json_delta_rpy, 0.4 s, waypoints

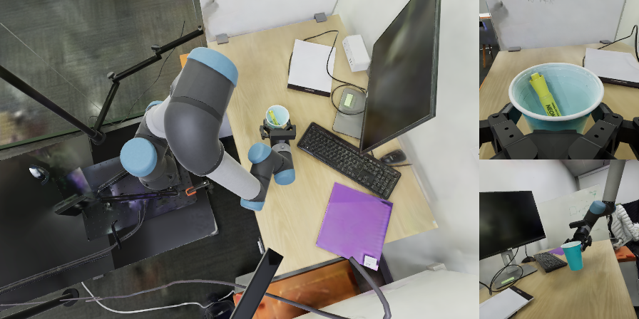R 533 48 116, 29 90 -34, 95 -31 0, 85. Camera 235 -334 1093, 9 26 -96, 94 -33 0

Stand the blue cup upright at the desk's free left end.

{"arm": {"position": {"x": -1.3, "y": 8.0, "z": 10.6}, "rotation": {"roll": 0.0, "pitch": -0.1, "yaw": 0.9}}}
